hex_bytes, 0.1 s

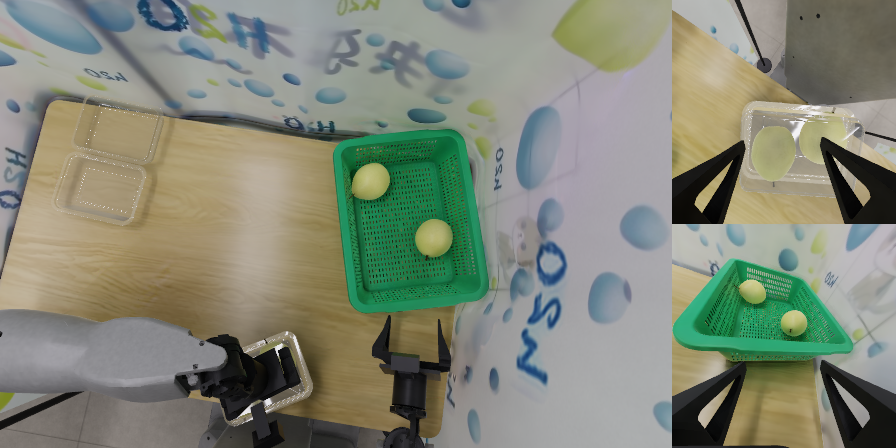R 149 735 -89, 16 36 92, 95 -29 -5, 89. L -119 739 -203, 19 91 -38, -90 0 -43, 90. Camera 842, 0 99 14, 100 0 0

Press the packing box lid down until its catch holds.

80080080080080080001E7F780081E7F87EA810000
